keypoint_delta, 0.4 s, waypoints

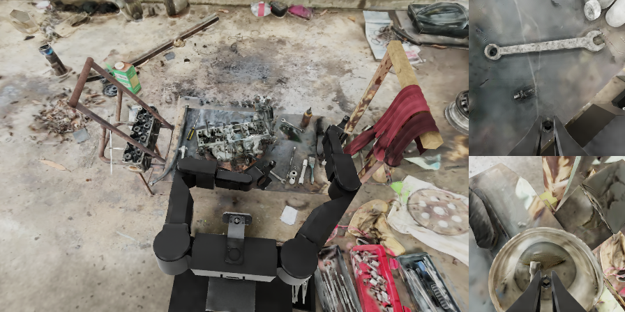R 549 1094 815, 38 82 43, 77 -2 -64, 9. L 163 1163 591, 33 90 29, 66 0 -75, 11. Camera 1205, 1 84 54, 100 -1 0

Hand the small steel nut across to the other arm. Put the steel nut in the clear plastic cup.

R507515503506500495491501506 L504516504491500506505500489
